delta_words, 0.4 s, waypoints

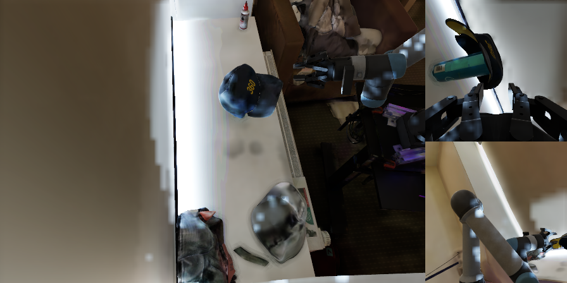R 292 711 629, -95 27 15, -22 -93 29, 36. Camera 975, 0 89 46, 100 0 0

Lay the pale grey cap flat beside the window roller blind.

R left 22 down 62 near 87 tipaway 9 ccw 23 tipright 3 open 1
